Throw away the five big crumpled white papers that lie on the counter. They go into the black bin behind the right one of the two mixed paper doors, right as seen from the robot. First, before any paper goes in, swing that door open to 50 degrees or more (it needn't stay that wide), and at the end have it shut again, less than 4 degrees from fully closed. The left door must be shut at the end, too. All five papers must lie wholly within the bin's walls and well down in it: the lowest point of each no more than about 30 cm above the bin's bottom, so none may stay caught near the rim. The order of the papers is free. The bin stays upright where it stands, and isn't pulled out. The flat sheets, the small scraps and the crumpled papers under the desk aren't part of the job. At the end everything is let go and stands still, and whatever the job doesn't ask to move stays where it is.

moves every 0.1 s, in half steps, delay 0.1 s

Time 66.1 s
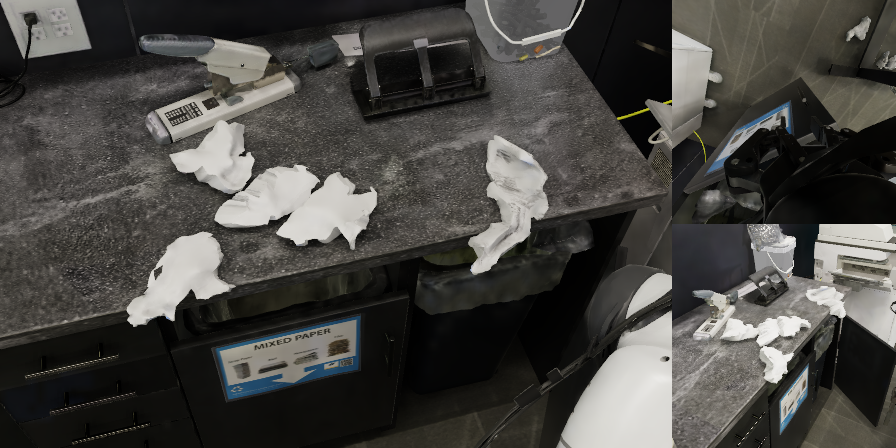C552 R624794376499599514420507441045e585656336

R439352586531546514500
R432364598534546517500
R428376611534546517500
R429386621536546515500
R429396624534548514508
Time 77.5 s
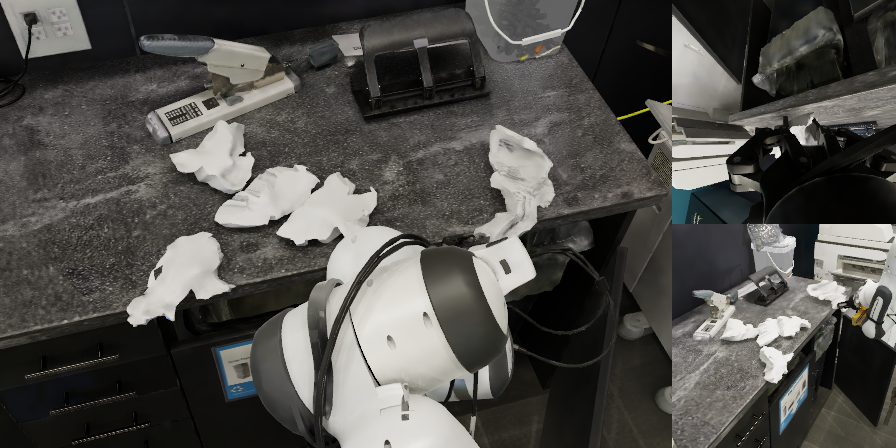C552 R563747432536558573410500544037e507640328

R499500504
hold
hold
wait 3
R511496483503508503490
R522492469504514507490
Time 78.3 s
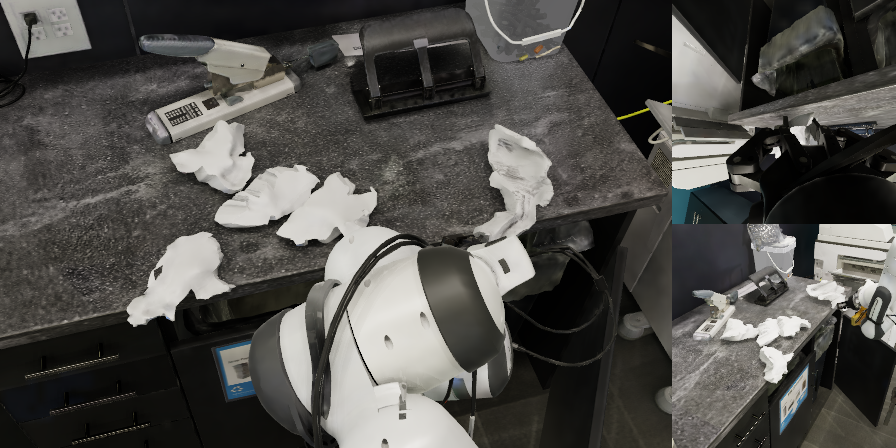C552 R564747433537557573411500545037e507640328

R543490433509528514490
R558486400513540521490
R575490372514552531490
R583492355516558538490
R575508366510556544490e543442461
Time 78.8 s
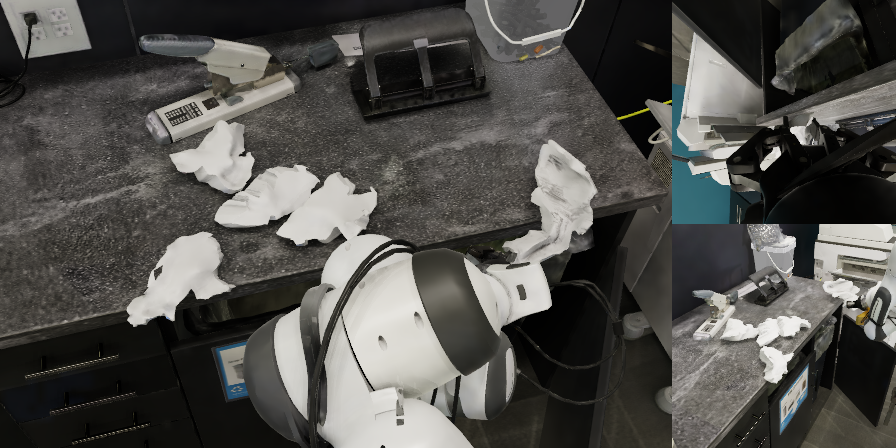C552 R574747421548556567423490563037e507639327

R565520385506550545490e559442468
R546540416499538547490
R532556442493528547490
R515570470489514548490
R504578487488504550490
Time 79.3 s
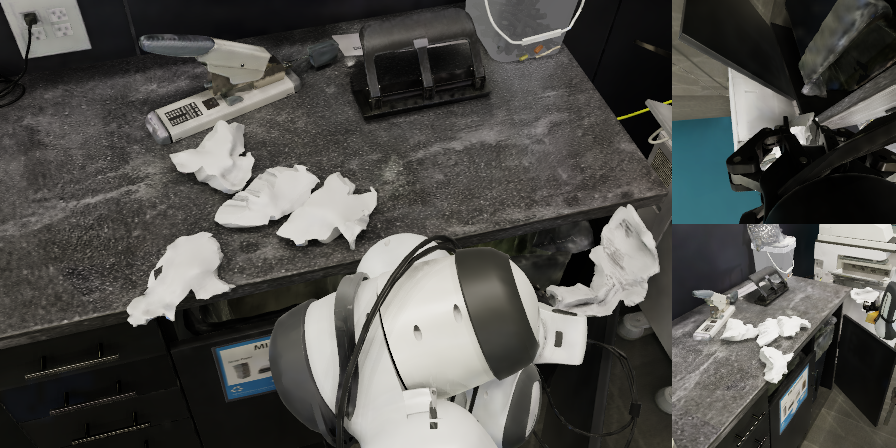C552 R586756404550569553448474582037e517634327

R493574504491492547490
R487564516493482541490
R483554534498470534490
R482548547500462528490
R485548567504454521490
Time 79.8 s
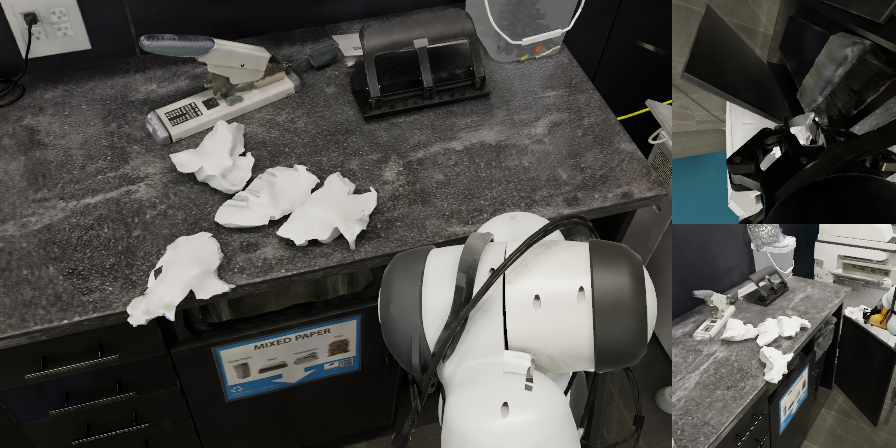C552 R585770406528580553445468578037e537634333

R491554581507450513490
R497566603511446506490
R496580619513442501490e614614567
R487590636513442493490e597634572
R483594649515440484490
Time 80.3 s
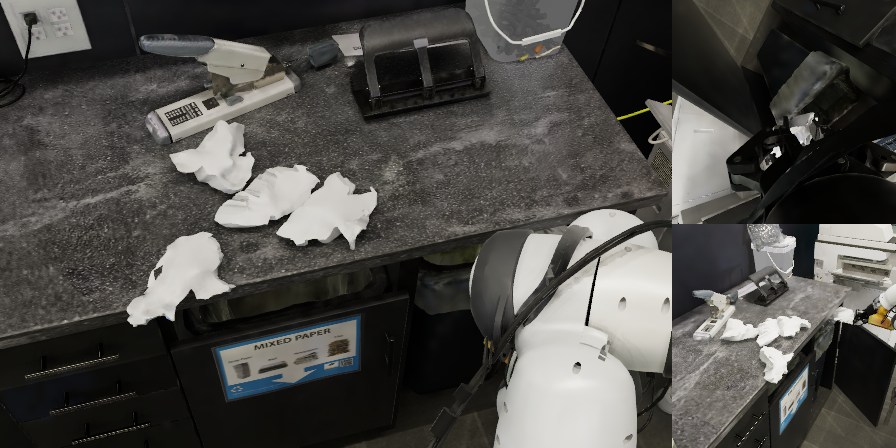C552 R584778426504578563422463551037e557646341

R475590643518446479490
R466586635518452476490
R460582618517458474490e512630551
R457576604517464474490e503620542
R463568590515472476490
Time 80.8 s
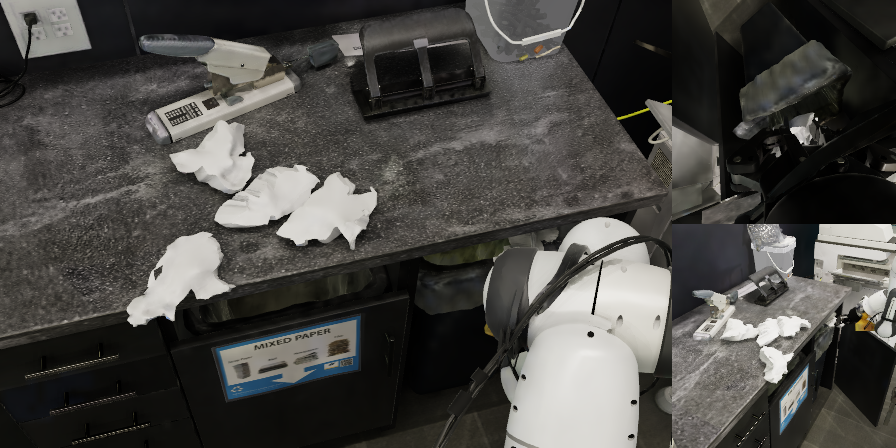C552 R580788449497571570407472525036e563665350

R468564581512476476490
R471558570512480476490
R471556564511482477490
R470554560511484477490e472586520
R469554554510486476490e472586514
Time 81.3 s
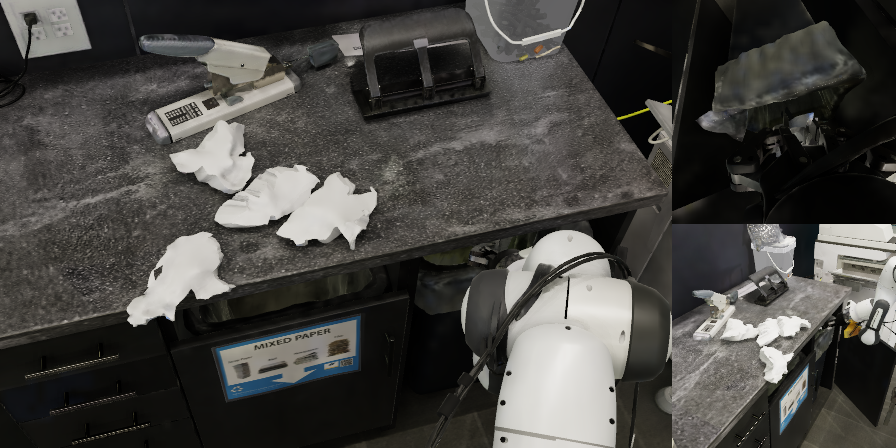C552 R573795465497564577402485509036e560681355

R474550547508488477490
R474550541507490482490
R482542524503492486490
R492536511500494492490
R499530499497496494540
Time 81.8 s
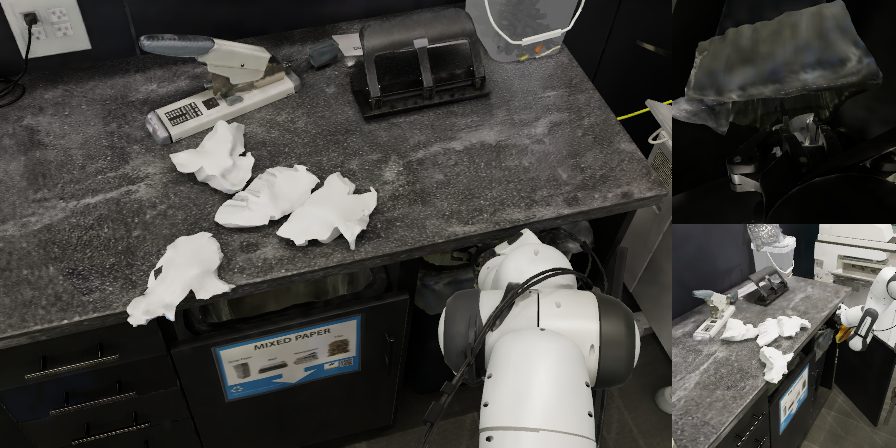C552 R569799474499559580400494504036e556691357

R504526493496498496540
R504526490496498496540
R503526489496498496540
R501524487494498497534
R497518492496498499525
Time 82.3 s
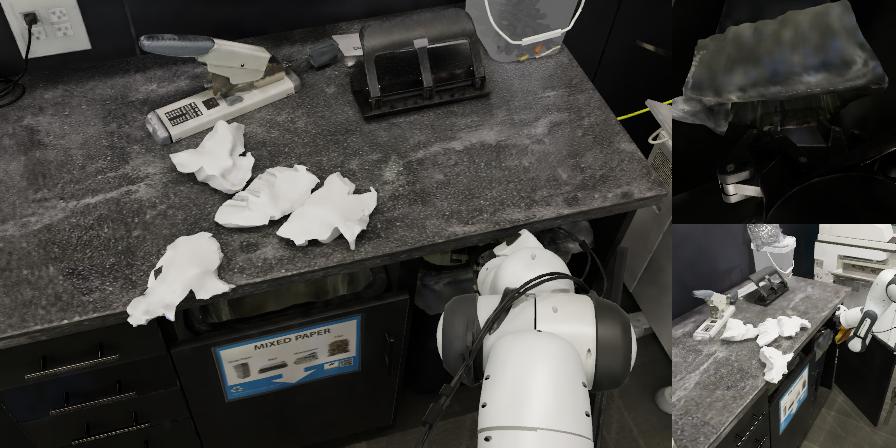C552 R570801474500560580400496503067e556693357

R496510496497500500517
R496502499499500499508
hold
hold
hold
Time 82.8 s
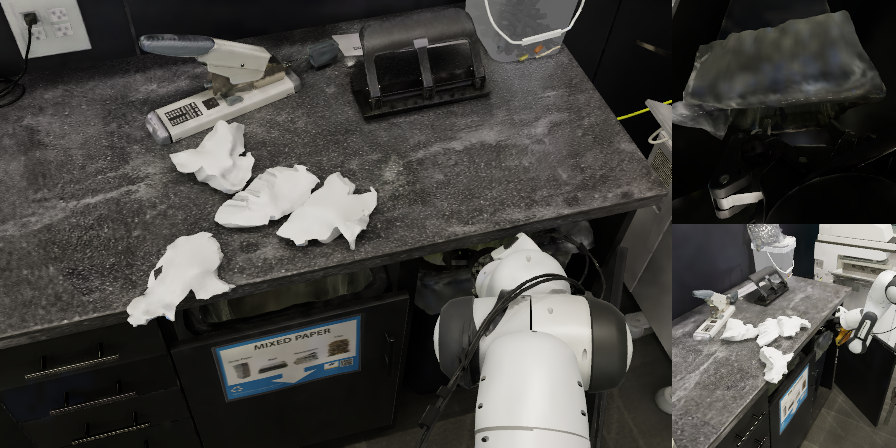C552 R569803473500561579400497502088e555694357

hold
hold
hold
hold
hold
hold
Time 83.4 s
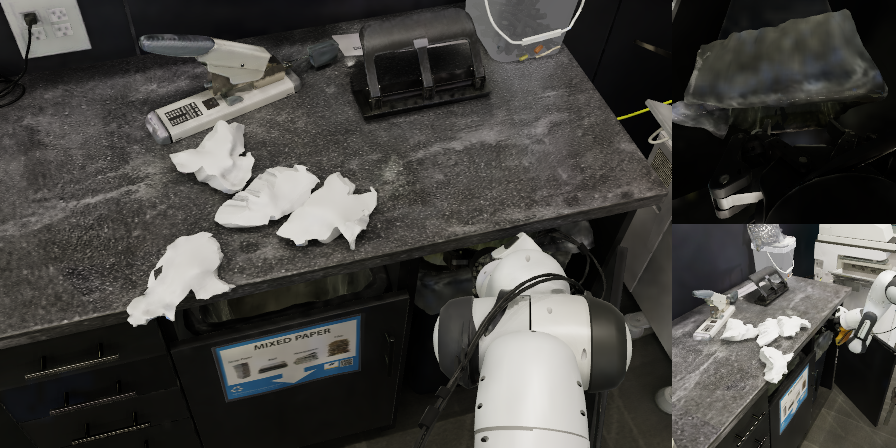C552 R569803473500561580400497503088e555693357

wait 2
R501498482494500500500
R505500466489502500500
R512496431476504499500
R517490399463506498500
R521472361449512495500
R519454331439516494500
R508424320438520492500
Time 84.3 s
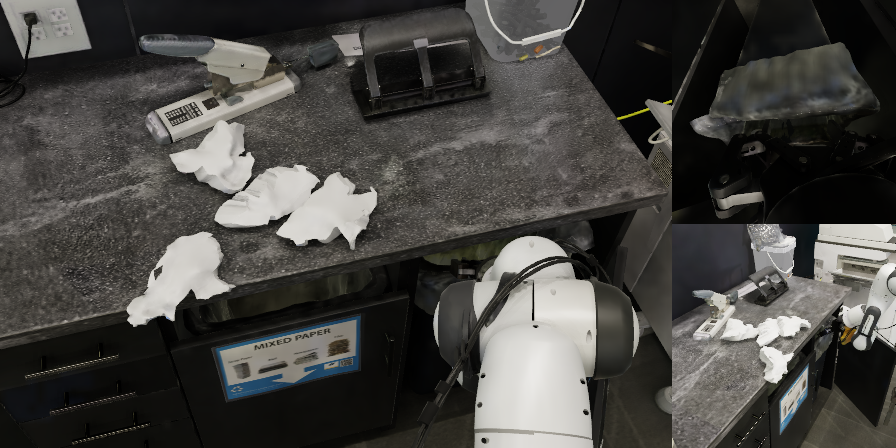C552 R574804462506573568400500509088e553681356

R497402318438524492500
R473376333446528492500
R456360351453530493500
R428346379465532493500
R406342402472532495500e388352368
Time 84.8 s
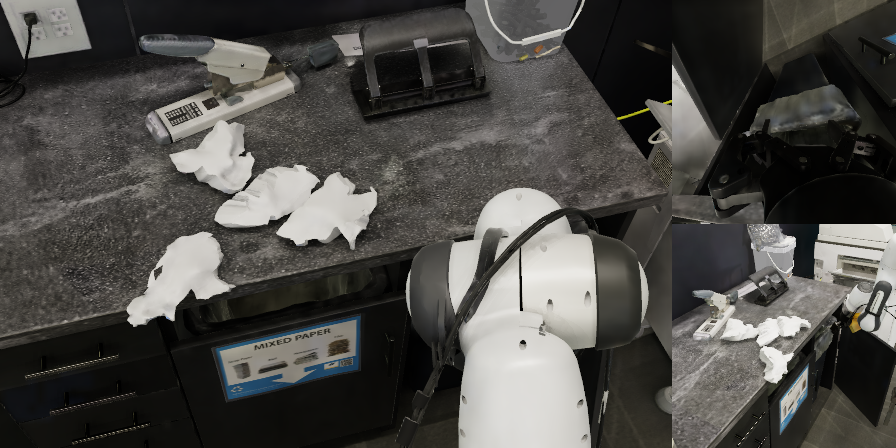C552 R573785436522591535404513526088e539647343

R385344426482530496500e395378370
R368352443487528496500
R361366459494524497500
R365376469500522497500
R365386480503518497500
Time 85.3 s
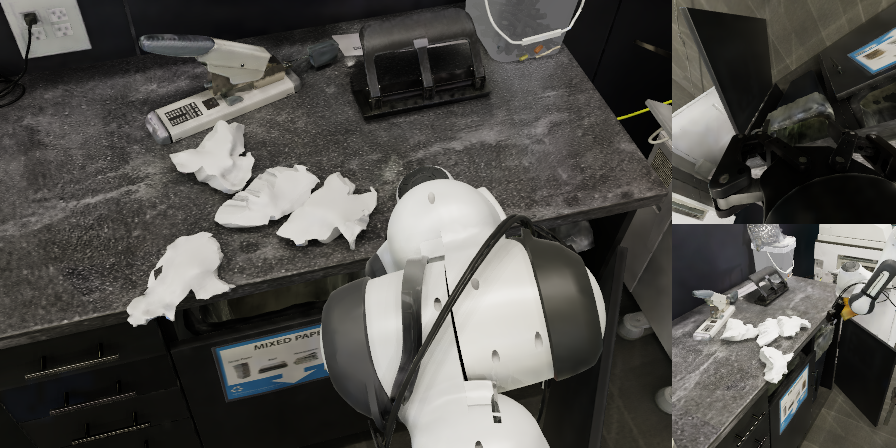C552 R551761427531593522411520540088e523629324

R364390487507516496500
R363396494510514496500
R361398502513512496500
R357404503516512496500
R353408504518512496500
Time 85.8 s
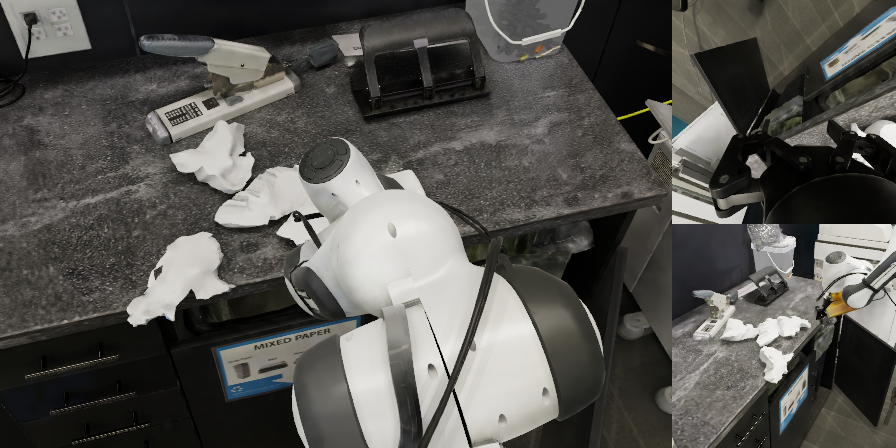C552 R519744420534592520417519552088e517622309

R346416500521512496500
R340424498523510494500
R333436493524510495500
R330444491527510495500
R329456489530510495500
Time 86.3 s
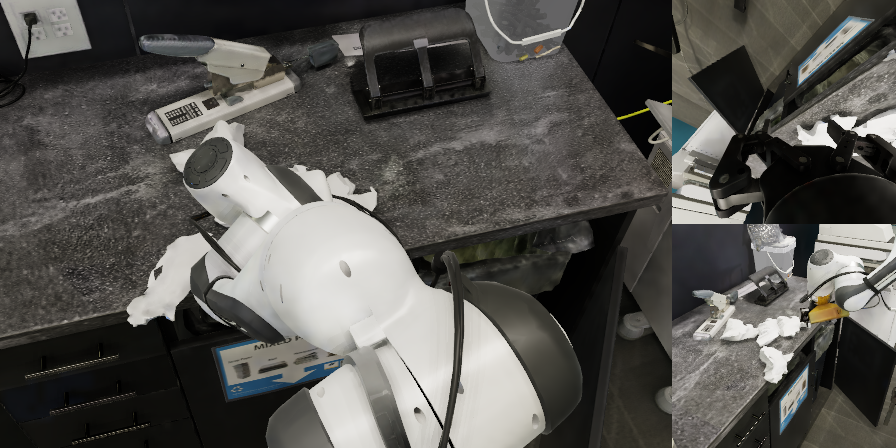C552 R491735415536590525422515560088e513621303

R327466488531510494500
R326480486534510494500e425536491
R324490488534510494500e415546492
R323500486537510494500
R323508486538510495500
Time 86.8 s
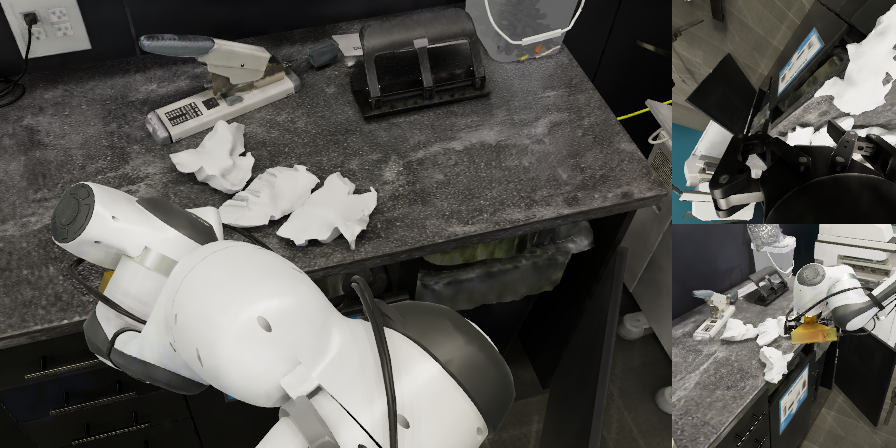C552 R459732405538586535427505568088e503625298

R329520489540510494500
R334530492541508495500
R359538504538508495500
R380546514538508495500
R415544529532506495500
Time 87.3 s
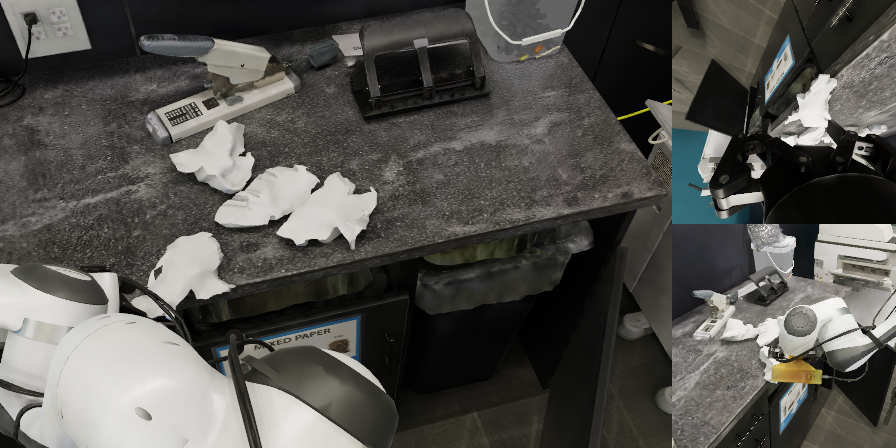C552 R430739395542577548434491574088e486637294

R440542539528504497500
R461524540521500498500
R471508536516498498500
R476494530511496500500
R478490526508494500500
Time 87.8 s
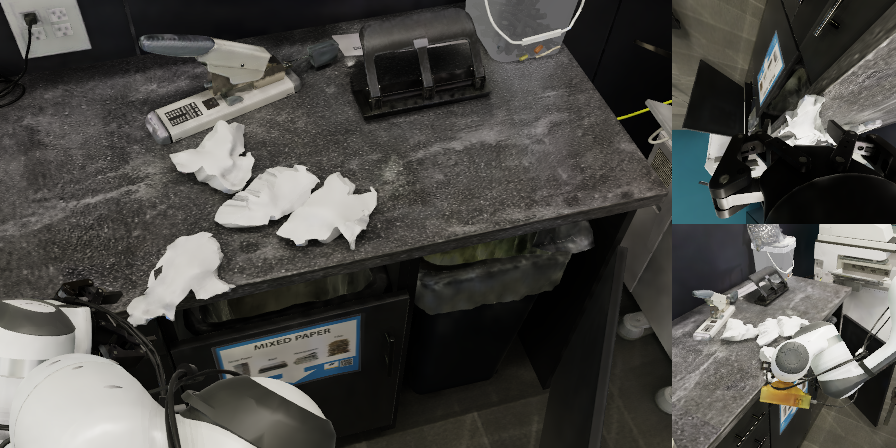C552 R425746397545572553437484576088e478645293

R478490523507494499500
R479492521507494499500
R482498516506494500500
R487502513
R493506507
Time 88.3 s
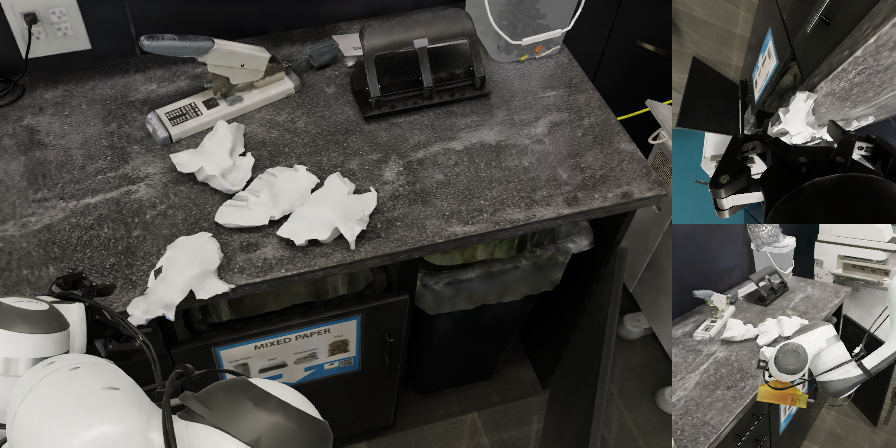C552 R424744400545570556435482574088e477646293

R494506503
R496504501
R496502499
hold
hold
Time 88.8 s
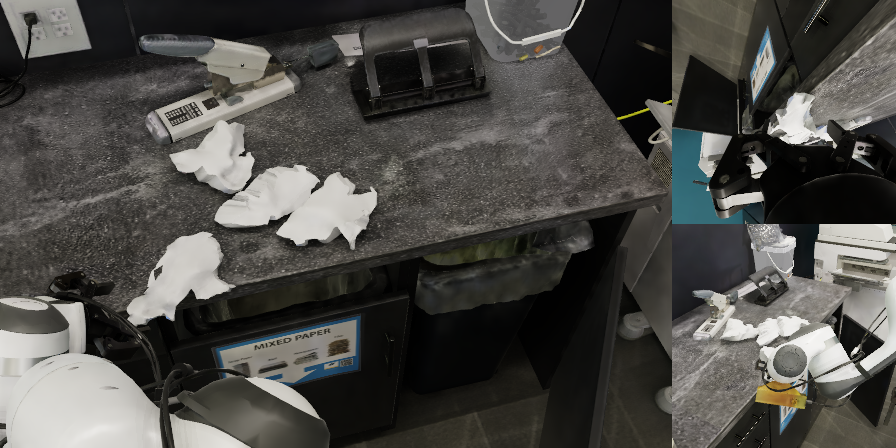C552 R423745400544569557434482573088e477647294

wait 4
R509510506
R514520514
R524534527
R532548536
R533552538
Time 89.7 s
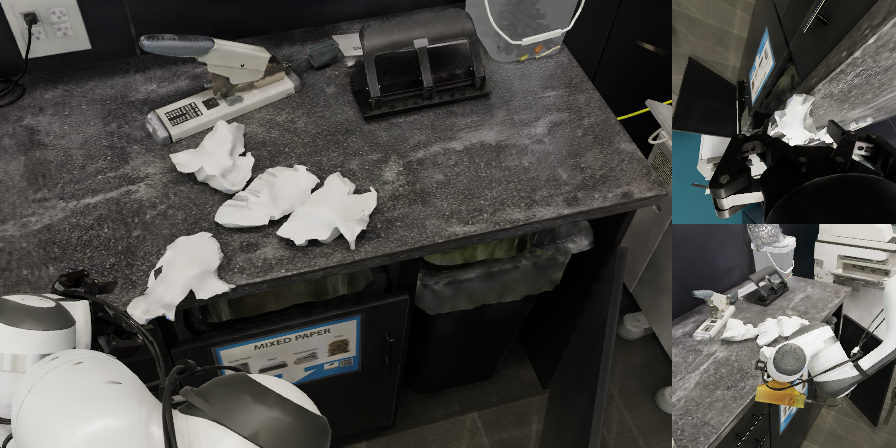C552 R424747403543570556435481573088e477648295

R532552536
R526544528
R519534521
R513522513
R509514508
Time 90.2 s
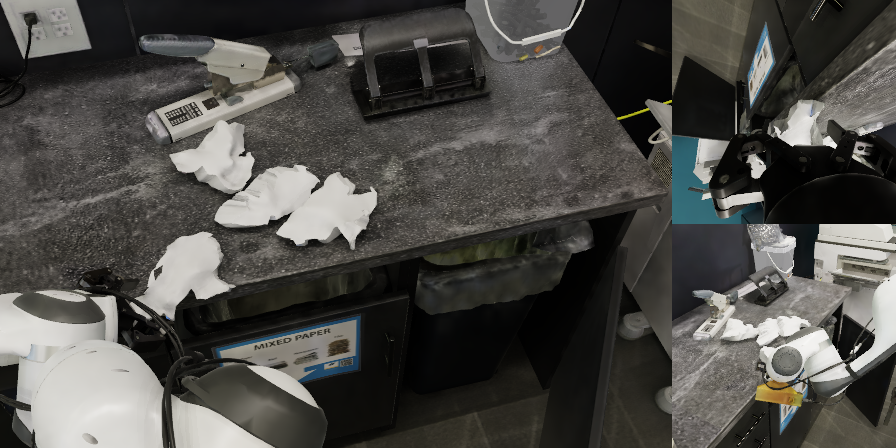C552 R429755409544570556435482573088e476651298

R506508503
R504506501
R504506501
R504506501
R504506501500502497460
R504504501500502497460
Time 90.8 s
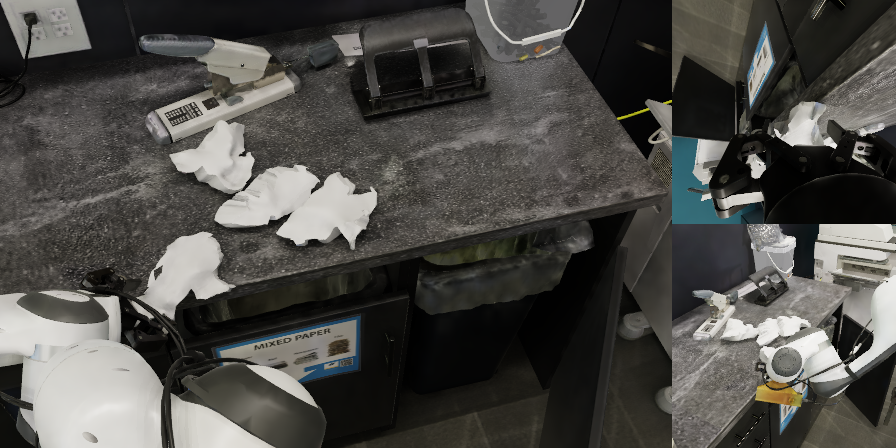C552 R429756409544570556435482573086e475652299

R504504501501502499460
R501500501501502499460
R500498500501500499460
R500496500500500500460
R499496501500500500460
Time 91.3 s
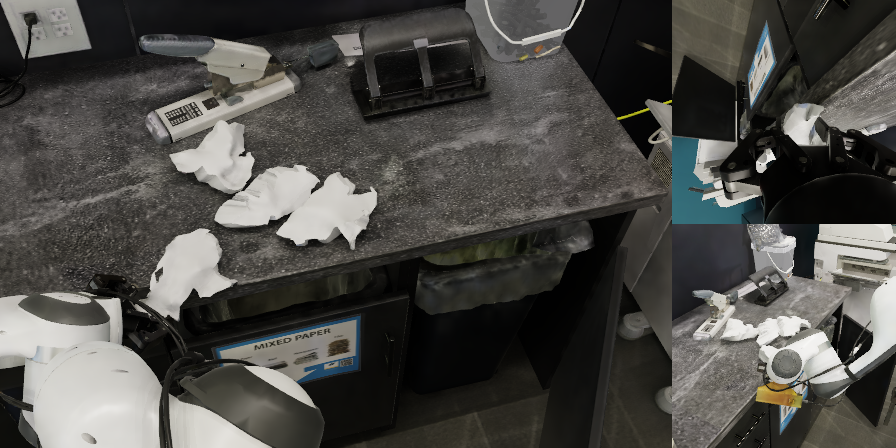C552 R430757409544570556435482574057e475652299

R500496500500500500460
R500496500
R500496500
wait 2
R499488499
R500480497
R501466496
R503452491
R504448487
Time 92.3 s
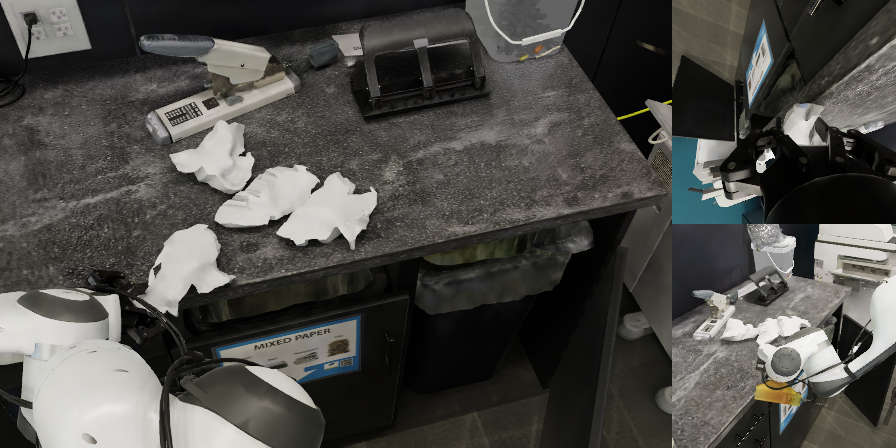C552 R429754410544570557435481573057e475652299

R507448484
R508462486
R510476487496498496490
R513488487494498494490
R513494487494498494490
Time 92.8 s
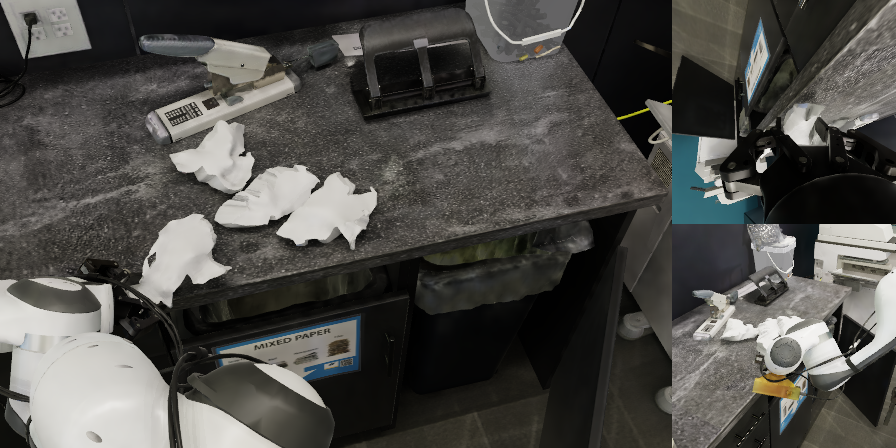C552 R429748410543570557436479574057e477649298

R511494489496498496490
R511494489496498496490
R508494489
R507496490
R506498491
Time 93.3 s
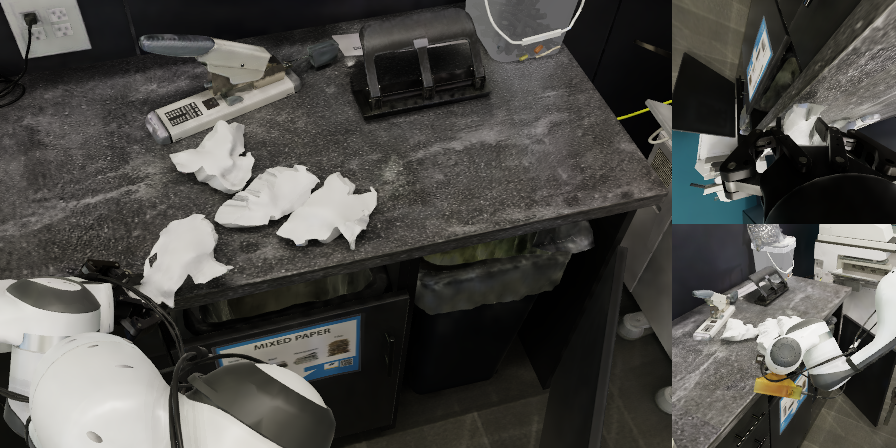C552 R429747409544570556435482574057e477648298

R504500496
hold
hold
hold
hold
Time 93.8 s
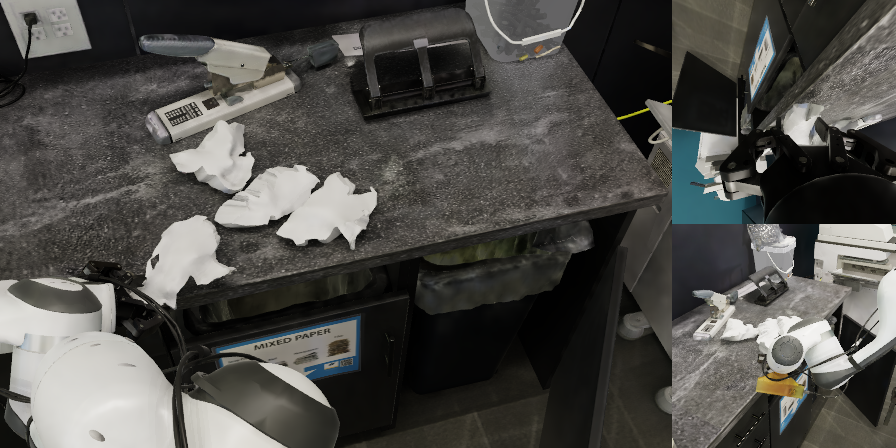C552 R430747408545570556435483574057e478647298

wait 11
R514490511500502500490
R533480521497504500490
R565464536493508499490
R595448546491510497490
R628434549487514496490
R648428546482516496490
R663428539479516496490
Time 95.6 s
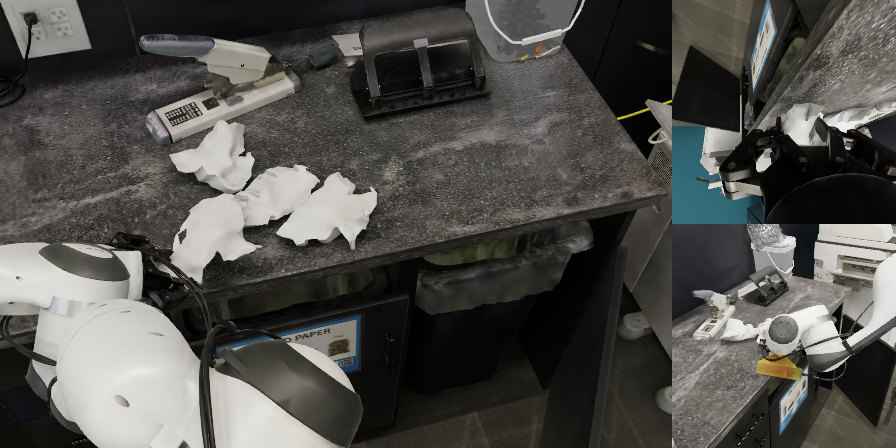C552 R446739419549571551440486578057e484642302

R670432532477516497490
R676442521476516499490
R677450511475516500490
R678464501476516502490
R678472492475516503490
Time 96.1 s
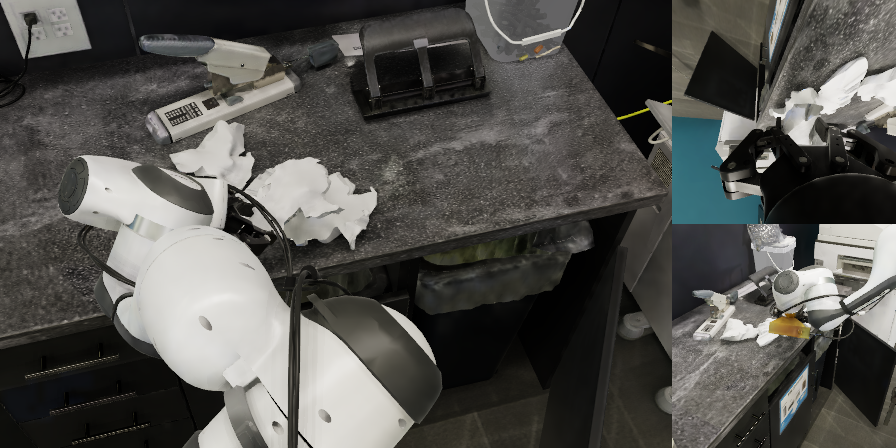C552 R476728428555574539447495585057e495634307

R679486480475514506490
R679496471475514506490
R678512458475510509490
R673524451476508510490
R668538443477504512490
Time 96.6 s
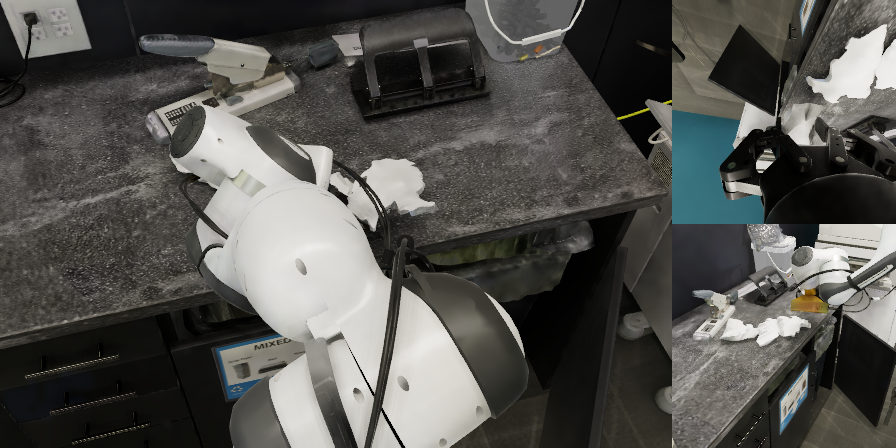C552 R515726427558578521456508589057e509626309

R662548437479502513490
R656562432480500514490
R649572428482498516490
R642584429483494517490
R638592431485492519490
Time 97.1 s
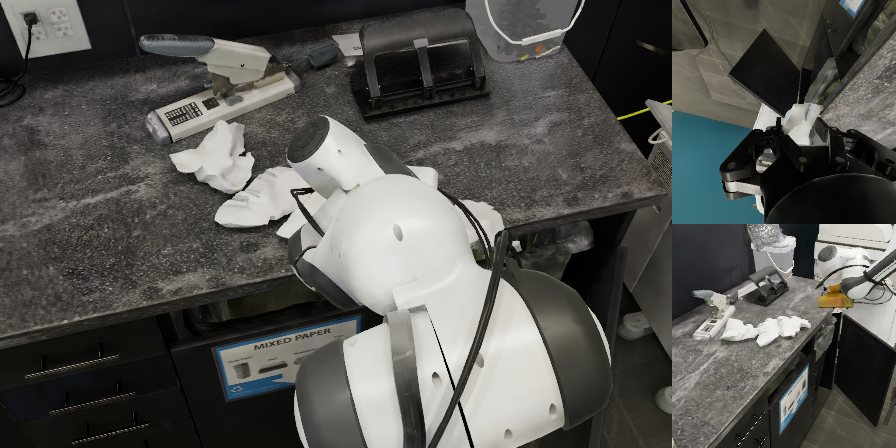C552 R543737418555583510457517589057e520622310

R629604442486484520490
R623614455488480521490
R600624486492470523490
R584634515496464524490
R564634549506456523490
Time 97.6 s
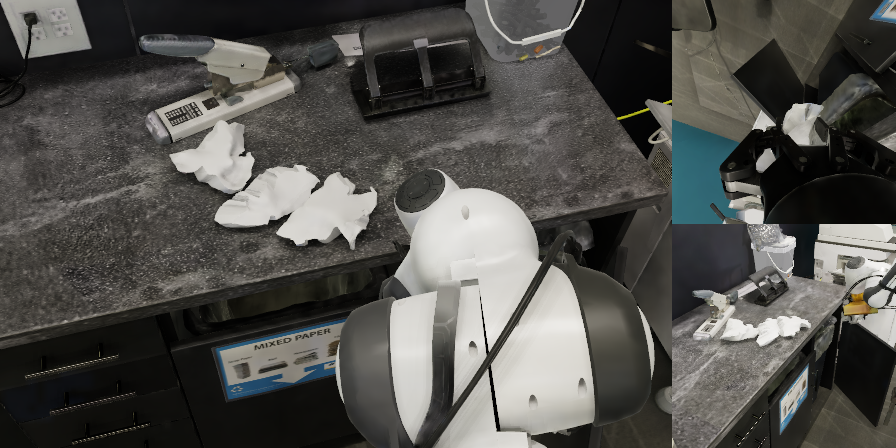C552 R565757409542590510443518580057e527623316

R556634569513450521490
R557622581521446518490
R562610588528444514490
R563596610540446511490
R561592627545446508490
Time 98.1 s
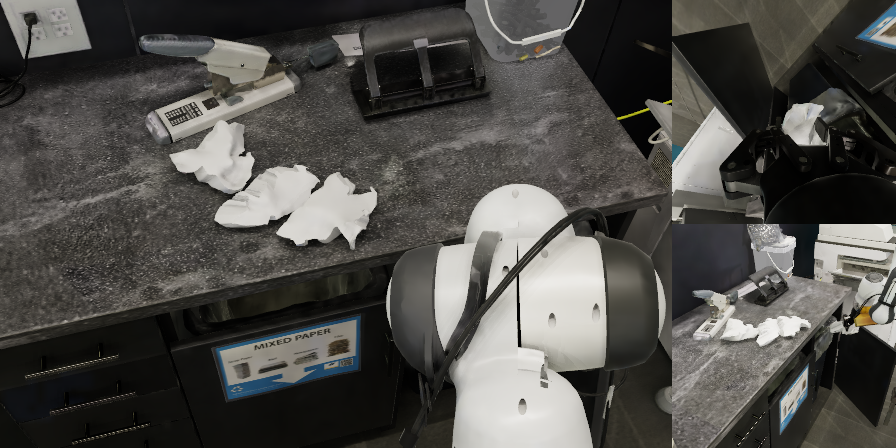C552 R572779420520592532417499555057e539636334

R547588641547452504490
R536586650548460502490
R521580647544468501490
R507576641541474498490
R503568629534480497490
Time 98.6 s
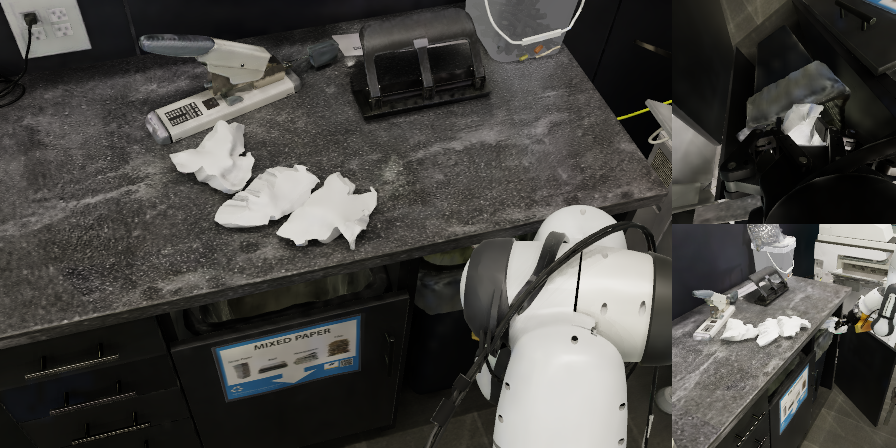C552 R576789443503578562405482527057e557657348

R501560616531484497490e539644535
R503552600527488495490e540626522
R509546588524492495490
R519542575521496496490
R518542568521498496490
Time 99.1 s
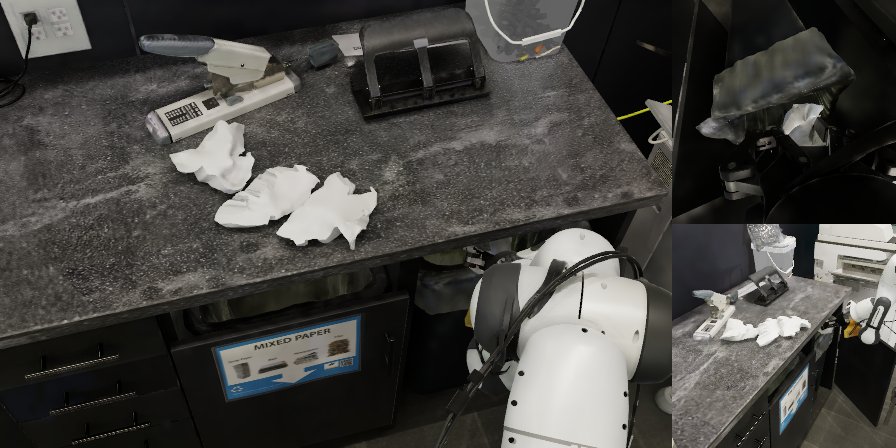C552 R572794462495566575403478513057e563677354

R513542561518498496490
R509544556518498496490e518604501
R509544551516498496490e521598498
R512544545514500497490
R517544537510500496490
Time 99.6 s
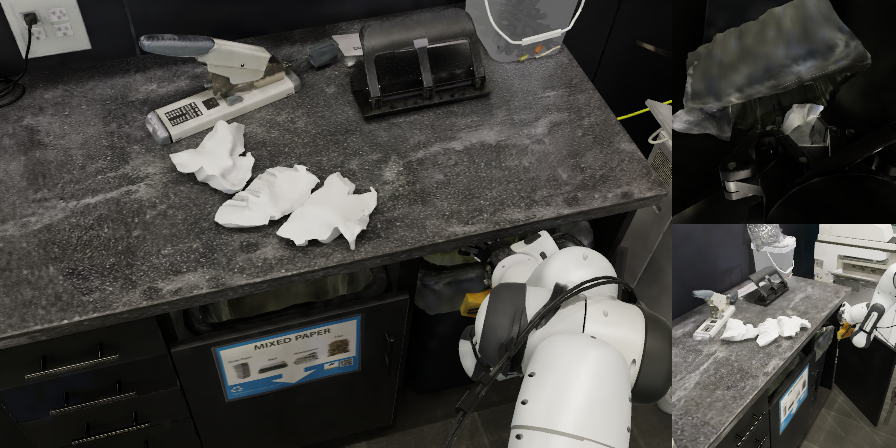C552 R570795473492557582403477507057e566689355

R516544532508500494490
R514544520506500494490
R511542508
R513542498499502496532
R513540493497502497532
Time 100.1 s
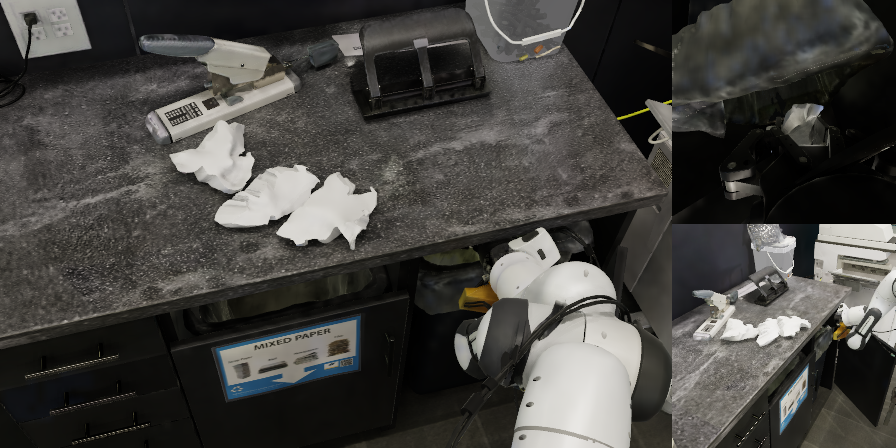C552 R571796479492552585403477506057e567698354

R513538490496502496532
R513538490496502496524
R511536491496500496515
R511526494497502497506
R508516497
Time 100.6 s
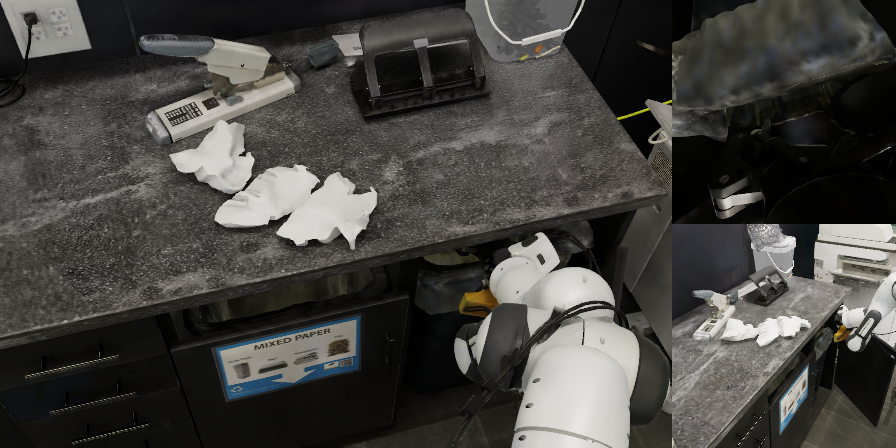C552 R571800478493553585403478506089e567700354

R504504501
R503498503
R500496503
R497498500
R496498499
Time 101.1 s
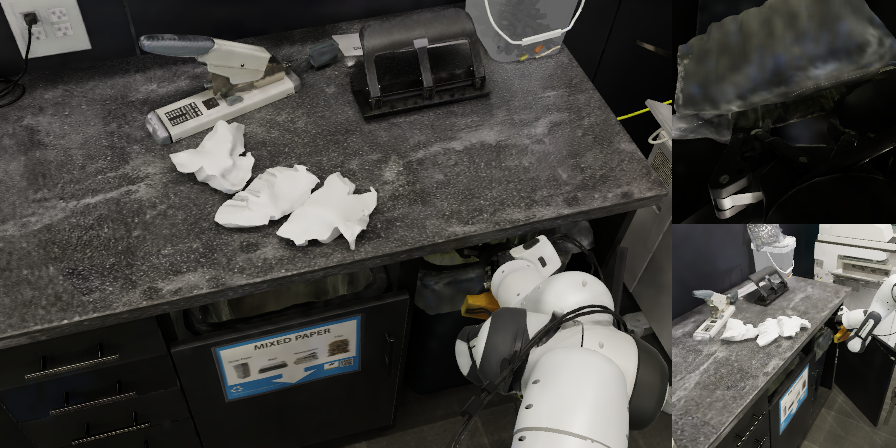C552 R573801478494553585403478507089e567702354

R496500499
hold
hold
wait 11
R498498484496498499500
R498500470493496496500
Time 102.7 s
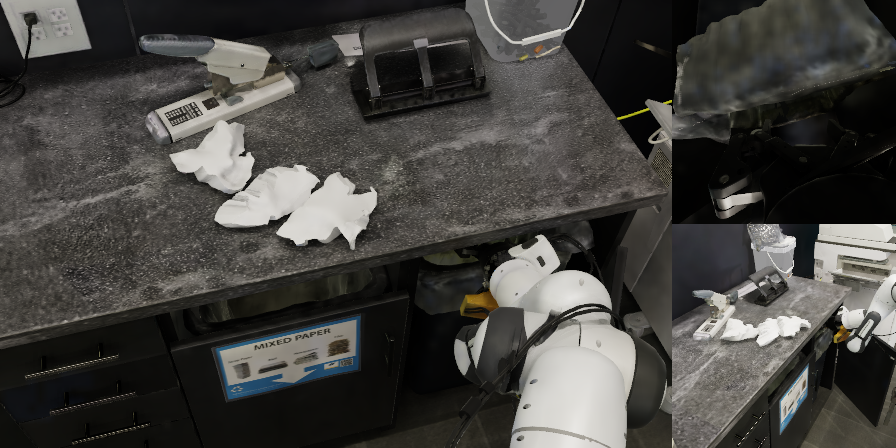C552 R572801478494553584403479507089e567701354

R497498441486490489500
R493494418481486485500
R485480387474482480500
R476466364471480478500e490346490
R459440345471478475500e474320480
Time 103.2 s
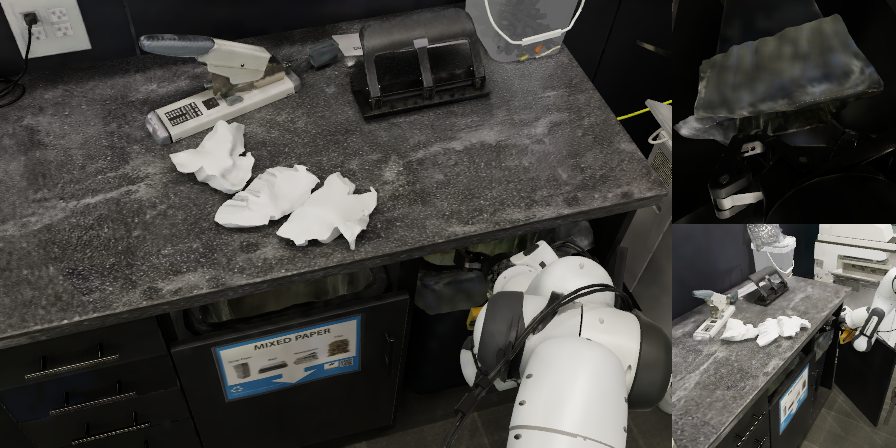C552 R573802468495562578401486504089e565690354

R447418334471476475500
R427398334476478476500
R409388333477480478500
R392380347481484479500
R381370370487484482500
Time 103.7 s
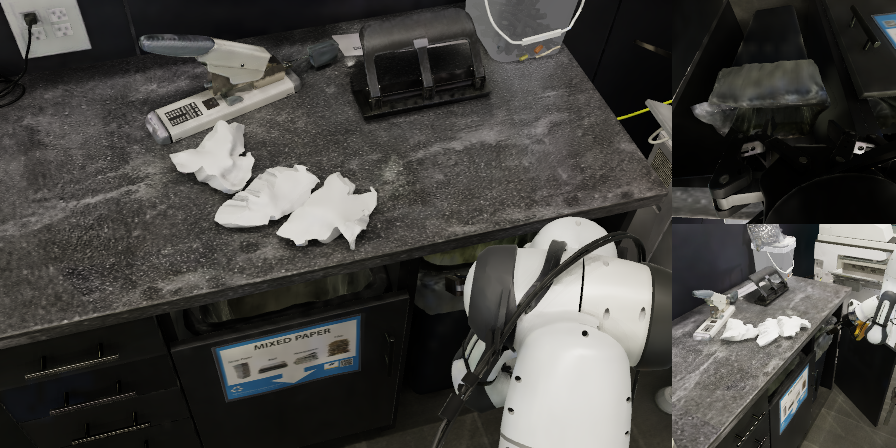C552 R564788444495573568400501492089e557660349

R374360402493484485500e408342399
R373358426494484486500
R374358452497482486500
R370358470498482487500
R367360493500482489500
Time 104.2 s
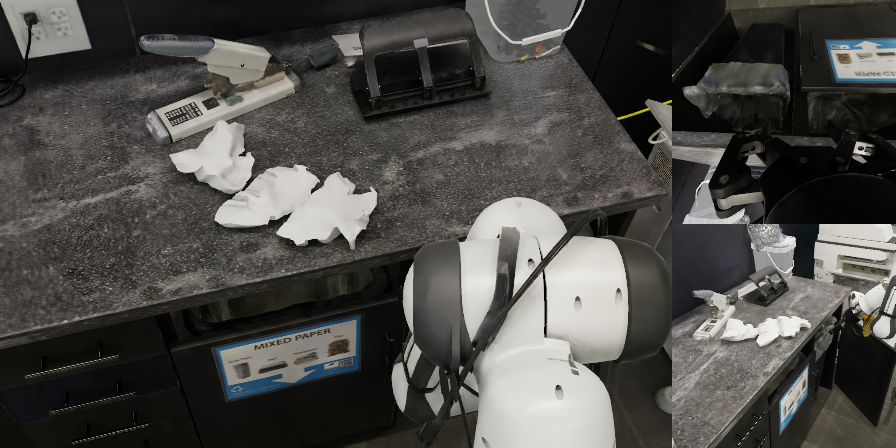C552 R540766428496577563402508483089e540635333

R366362509500480489500
R372376528501480490500
R380390542501480490500
R400420559503484491500
R416444574503486491500
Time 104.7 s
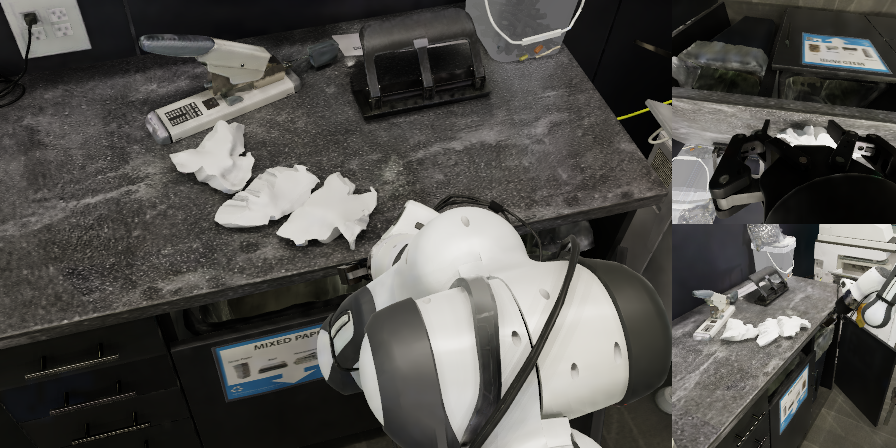C552 R514745426493580560405513473089e529622315

R439472583504490490500
R454490587506492489500
R471498578507494490500
R478498568507494493500
R482494561507494493500
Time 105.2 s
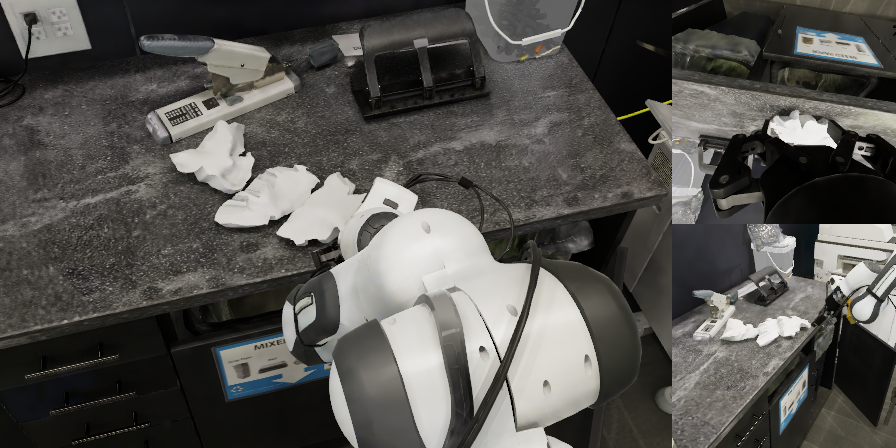C552 R508744430494581559406514470089e525622313

R485488555508494494500
R485484552507494496500
R484482551507494496500
R485484547507496496500
R488486538507496499500
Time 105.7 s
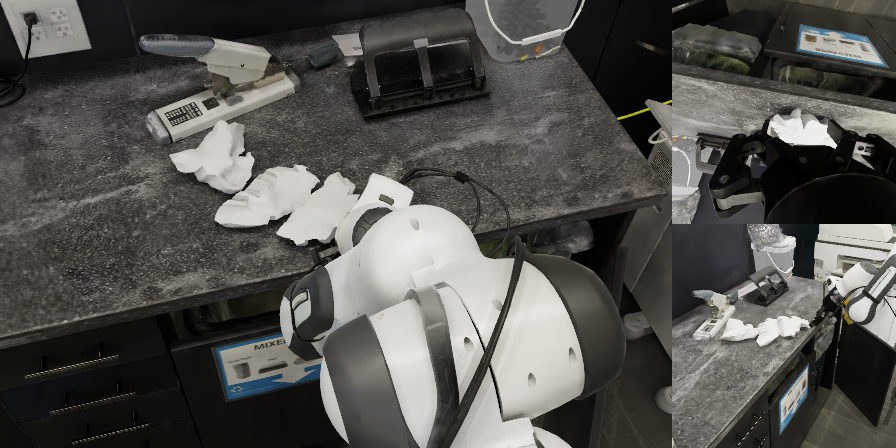C552 R507744434495580559406516469089e523623315

R490490527
R495492514
R496494504
R499496499
R500496494
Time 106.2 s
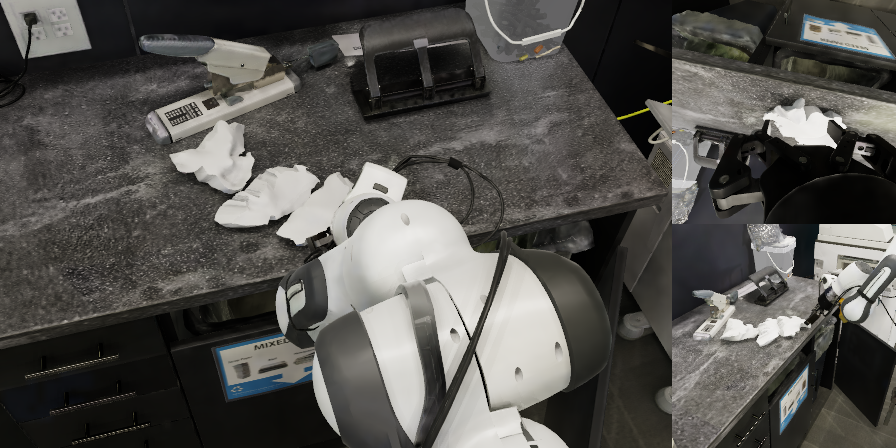C552 R506743438495579561407518468089e522625317

R500496494
R501496496
R500496494
R500496494
R500496494
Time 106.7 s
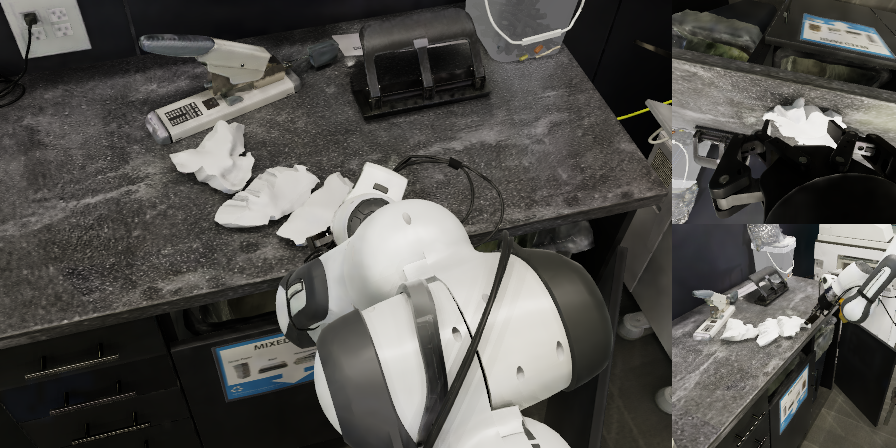C552 R505743438494579561407518468089e522625317

R501498493
R501498493
R501498493
R500498494
R499498496
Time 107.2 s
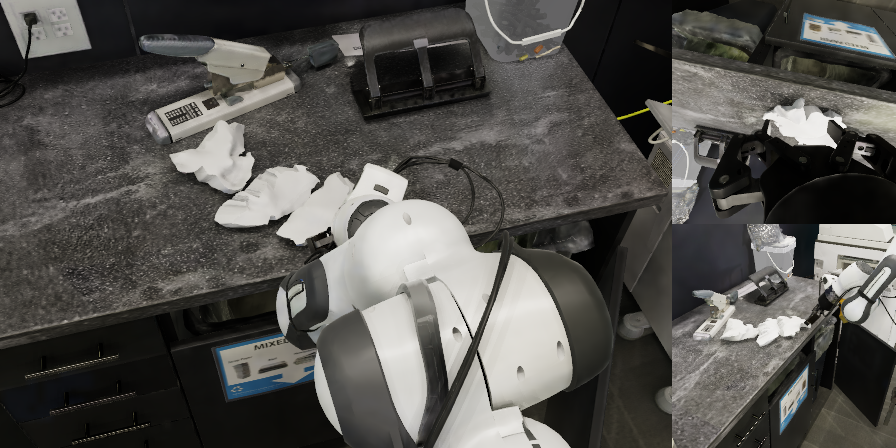C552 R506743438494579561407518468089e522625317

hold
hold
hold
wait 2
R502512510499500499493
R502522518499498499493
